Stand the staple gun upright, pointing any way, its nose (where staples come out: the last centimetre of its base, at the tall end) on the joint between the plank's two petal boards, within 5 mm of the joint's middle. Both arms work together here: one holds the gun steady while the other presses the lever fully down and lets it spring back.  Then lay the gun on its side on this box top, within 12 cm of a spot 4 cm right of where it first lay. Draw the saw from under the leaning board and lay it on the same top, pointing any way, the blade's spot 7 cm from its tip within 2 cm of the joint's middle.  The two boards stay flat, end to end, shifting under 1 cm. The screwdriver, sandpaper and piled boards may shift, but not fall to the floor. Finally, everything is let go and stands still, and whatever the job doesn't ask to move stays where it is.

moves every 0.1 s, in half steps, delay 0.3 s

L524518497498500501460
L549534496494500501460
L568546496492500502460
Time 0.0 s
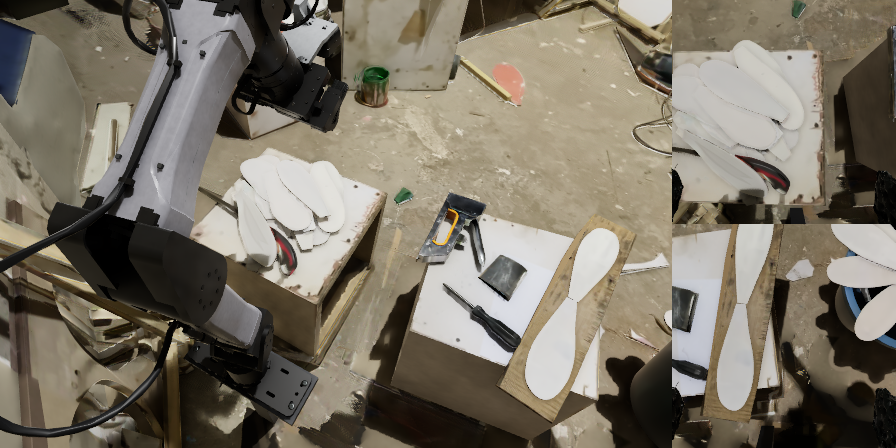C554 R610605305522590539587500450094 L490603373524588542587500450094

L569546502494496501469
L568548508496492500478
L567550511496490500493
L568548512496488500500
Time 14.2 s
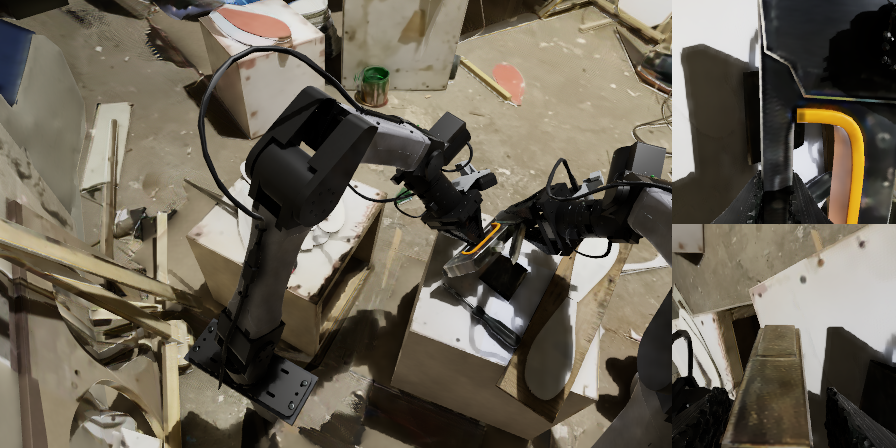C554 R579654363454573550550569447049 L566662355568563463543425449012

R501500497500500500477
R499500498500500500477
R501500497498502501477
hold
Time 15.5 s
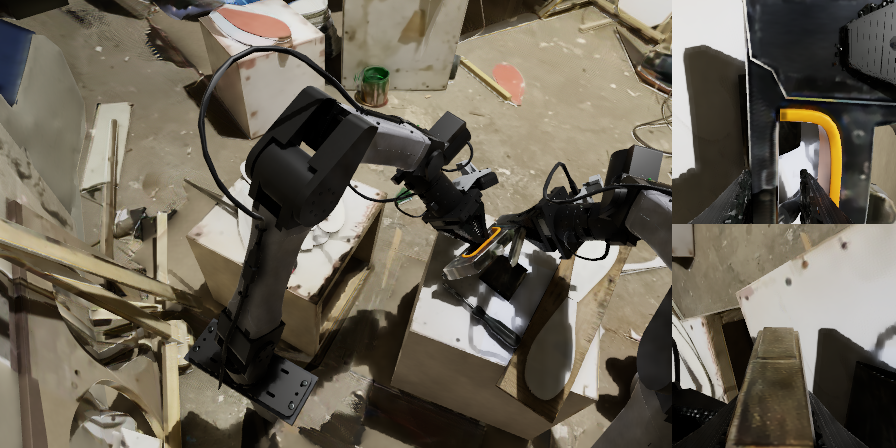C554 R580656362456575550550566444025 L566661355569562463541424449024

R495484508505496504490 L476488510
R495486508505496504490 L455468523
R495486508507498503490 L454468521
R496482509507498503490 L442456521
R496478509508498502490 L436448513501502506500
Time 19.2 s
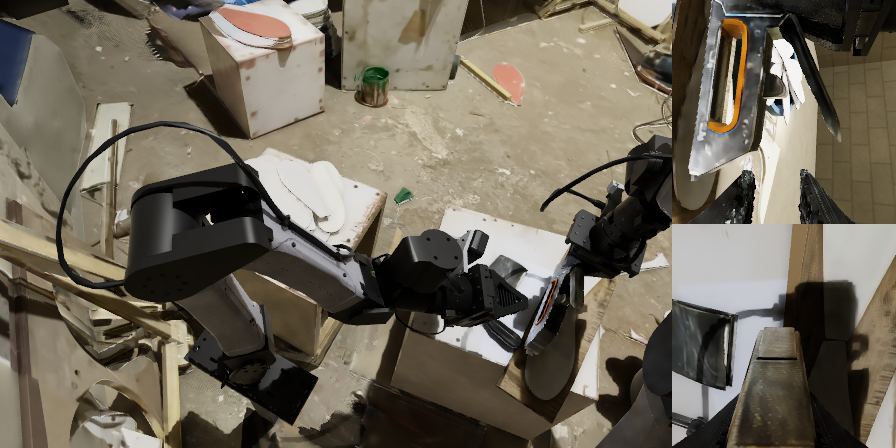C554 R598655339493599511583512446025 L569644318596528503528406484024

R526494454486500481490
R526494454484500482490
R525494457485500483490
R523496465486500485490
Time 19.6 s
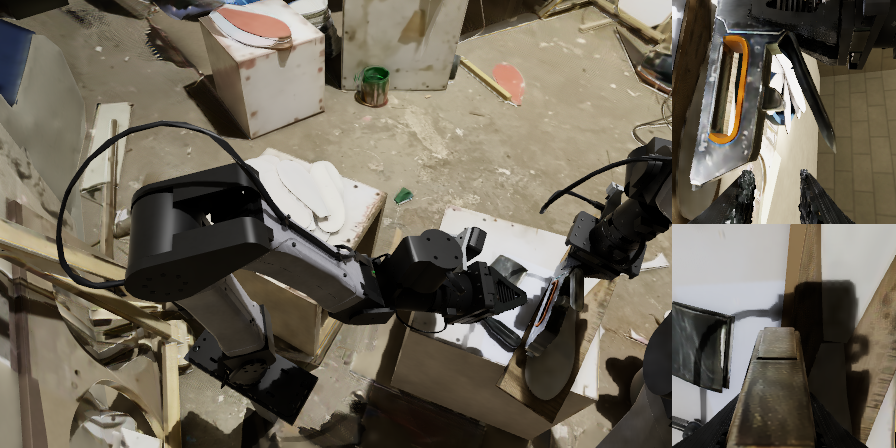C554 R598656339493599511584511447025 L569644319596528506529406484024

R517502471488500488490
R510504478489500493490
R503504486492500495490
R503502493
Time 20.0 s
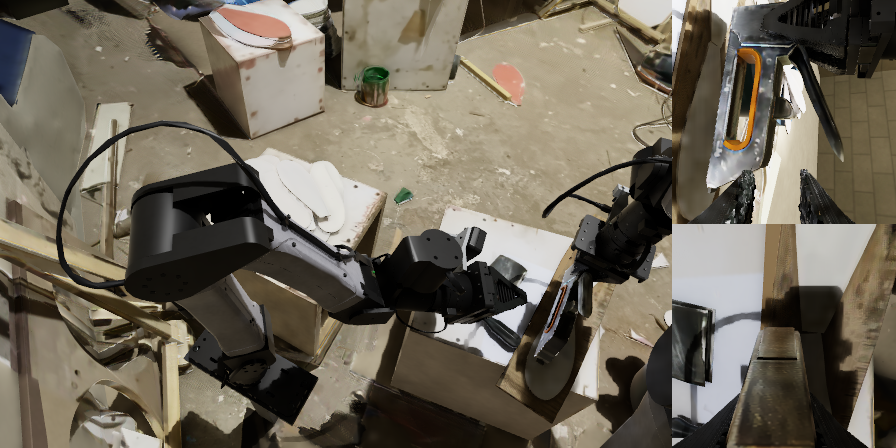C554 R600654335499600508584506447025 L569644319596528506529406484024

hold
hold
hold
hold
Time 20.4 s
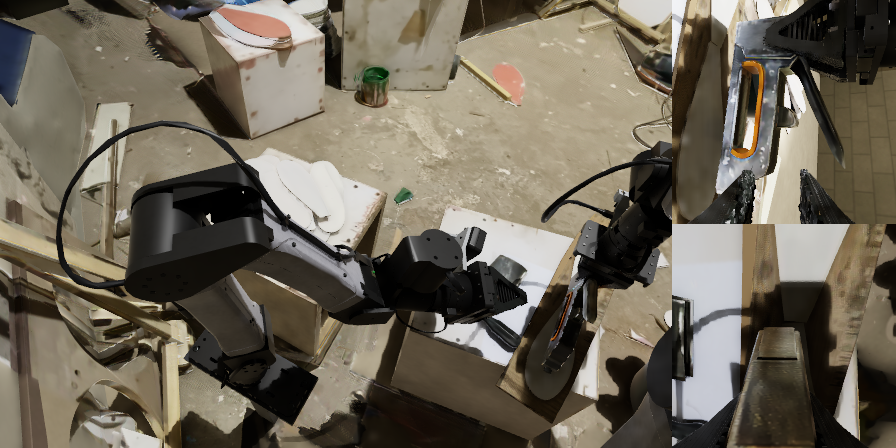C554 R601655333502600504584501446025 L569644319596528506529406484024

R500508500 L516510500500500500540
R501514497 L532516499500500500540
R502518496 L547518497500500500540
R505516501 L550506498500500496531
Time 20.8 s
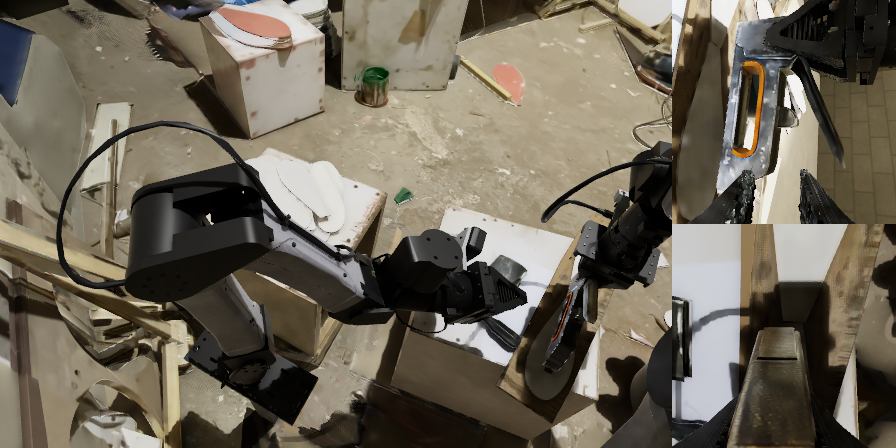C554 R601655333502600504584501446025 L569645319596529506529406484034

R510510508506500499490 L539492502502498492521
R512508512508500498490 L532492506502496492506
R512506512508500498490 L527494507500496493500
R509506511508500498490 L526496505501496495500
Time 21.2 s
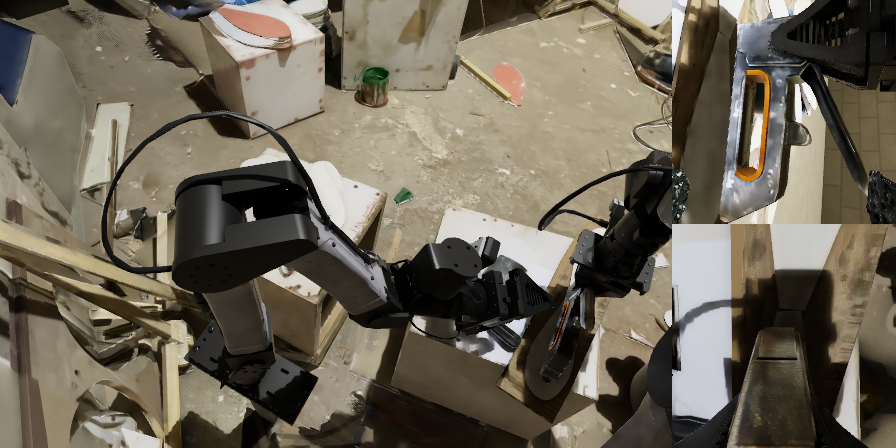C554 R601658330500600501584500446025 L575650318595532504532407484090

R509504511506500499490 L525496506
R509504511506500499490 L520494506
R509502511508500498490 L516494507
R509506511505500497490 L509494506
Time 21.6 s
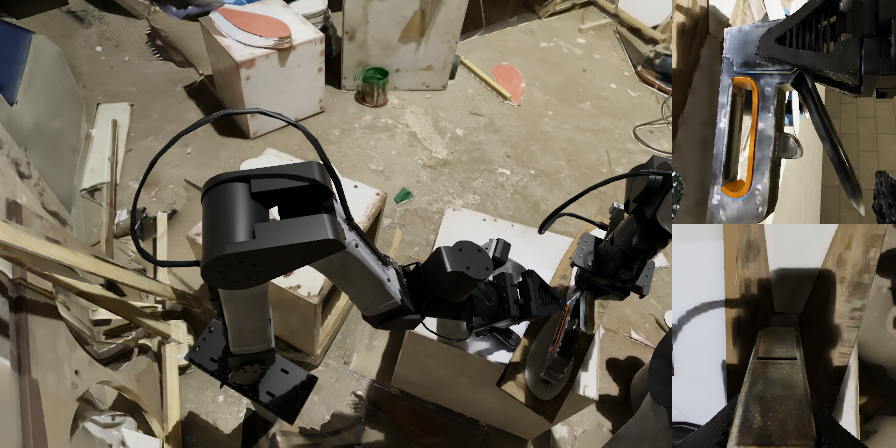C554 R601659330500600501584500446025 L579651318595531504531406483093

R510510508505500497490 L506492506
R510508508505500497490 L503492505
R510508508505500497490 L503492505
R509502511506500499490 L503494505
